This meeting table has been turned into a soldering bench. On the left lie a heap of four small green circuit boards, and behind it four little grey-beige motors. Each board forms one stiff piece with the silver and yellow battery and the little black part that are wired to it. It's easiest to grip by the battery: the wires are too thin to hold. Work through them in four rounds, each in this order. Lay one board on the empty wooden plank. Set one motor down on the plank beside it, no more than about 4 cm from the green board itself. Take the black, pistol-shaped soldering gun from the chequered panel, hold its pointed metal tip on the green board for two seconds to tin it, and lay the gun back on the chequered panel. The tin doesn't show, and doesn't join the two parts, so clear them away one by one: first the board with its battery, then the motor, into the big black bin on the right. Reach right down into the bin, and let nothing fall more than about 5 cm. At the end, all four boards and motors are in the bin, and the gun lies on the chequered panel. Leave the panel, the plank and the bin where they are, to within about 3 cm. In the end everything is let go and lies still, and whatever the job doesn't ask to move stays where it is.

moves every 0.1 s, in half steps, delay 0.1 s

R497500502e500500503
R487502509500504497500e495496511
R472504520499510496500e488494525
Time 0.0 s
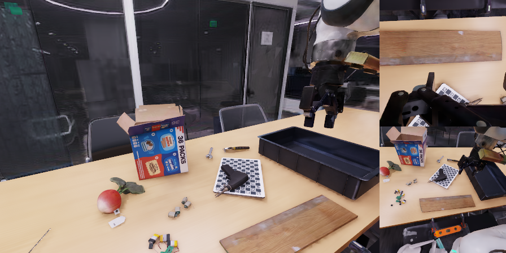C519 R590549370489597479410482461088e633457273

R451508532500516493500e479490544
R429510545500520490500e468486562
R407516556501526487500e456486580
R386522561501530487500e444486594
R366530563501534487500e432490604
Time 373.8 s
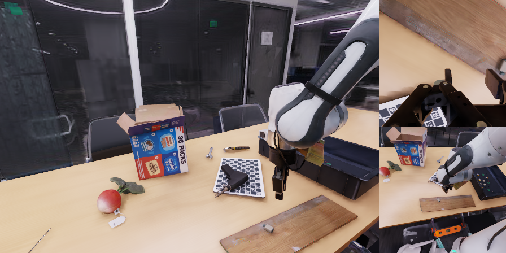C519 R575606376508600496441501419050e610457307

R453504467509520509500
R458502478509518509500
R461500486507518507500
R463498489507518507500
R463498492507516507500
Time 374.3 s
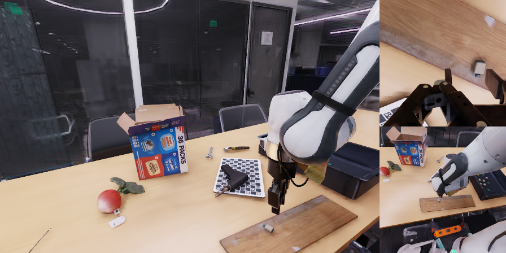C519 R569610366505600497434501425050e609457305

R466496497507514507500
R468494500507512507500
R471494504507512507500
R472492505507510507500
R470492506507510507500
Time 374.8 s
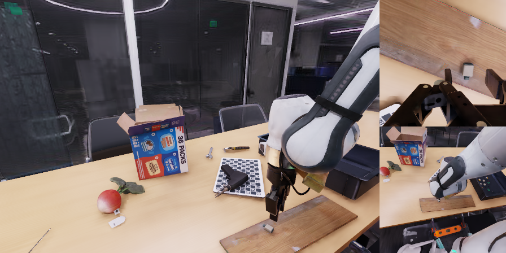C519 R566611361503600497431500428050e608457304

R469492505506510505500
R472492510506510505500
R475490513506508505500
R478490518506508505500
R479488519506508505500
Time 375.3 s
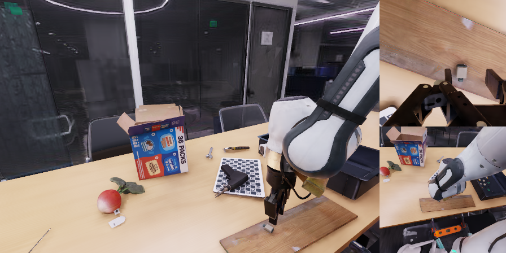C519 R564612359502600497429500429050e608457304

R479488522506506505500
R479488522506506505500
R481490518505504504500
R488492514
R491496511
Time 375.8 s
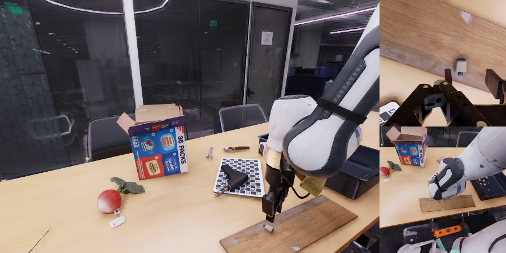C519 R563611360500600499428500431050e608457303

R496498508
R499502506
R502502503
R503504500
R503504500
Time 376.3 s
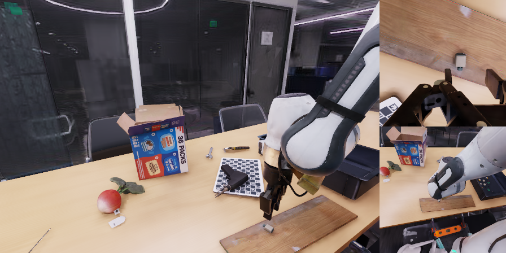C519 R562610361500600500427500431050e608457303

R503504500
R503504500
R503504500
R503504500
hold
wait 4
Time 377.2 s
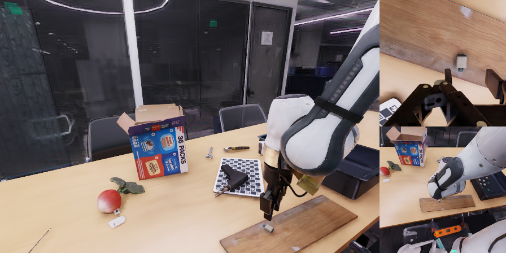C519 R562610362500600500427500431050e608457304

hold
hold
R502522499500500500493
R500540497500500500493
R500552497500500500494
R498556501
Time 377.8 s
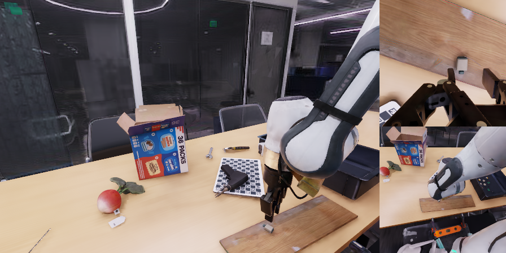C519 R562613361501600499428500431042e607457305

R495552503
R495544506
R492534506
R492528506
R493524505
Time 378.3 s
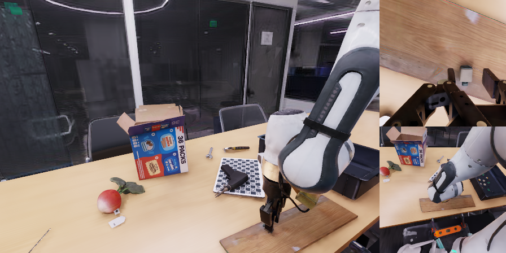C519 R563621361502600499428500431042e601460312

R493522505
R492522503
R492518503
R492512503
R492506503
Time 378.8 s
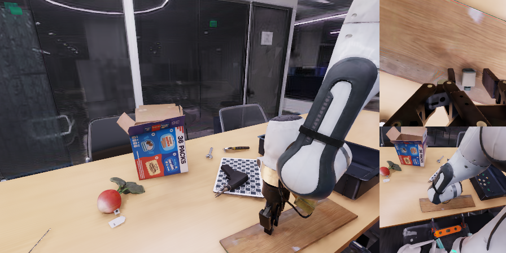C519 R563624361502600499428501431042e598462315

R492502503
R494502502
R494502499
R498502497
R499502496
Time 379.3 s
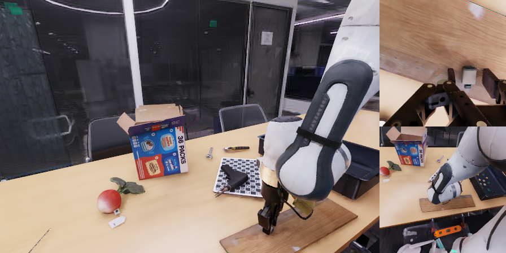C519 R562625362501600500428500431042e597463316

R502500496
R503500498
R506498498
R506498498
R504498499
hold
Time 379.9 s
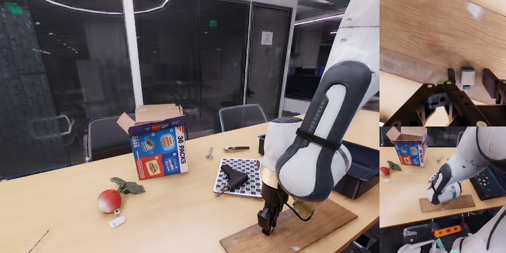C519 R562625361500600500428500431042e597463316

hold
hold
hold
R500496500500500500460
R500496500500500500460
R500496500500500500460
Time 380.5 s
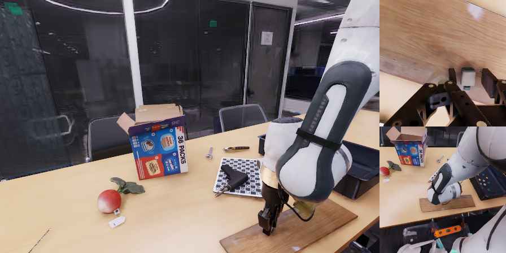C519 R562625361500600500428500431030e597463316

R500496500500500500470
R500498500500500500479
R502498499500500500482
R502498499500500500482
R502498499500500500482
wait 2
